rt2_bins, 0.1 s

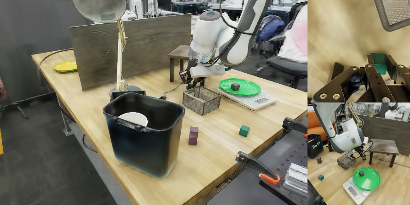R 611 -91 22, 31 -15 -94, 44 90 0, 25. Camera 24 560 428, 70 -52 -50, -60 -80 -2

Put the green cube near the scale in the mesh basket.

0 124 131 142 128 128 134 254
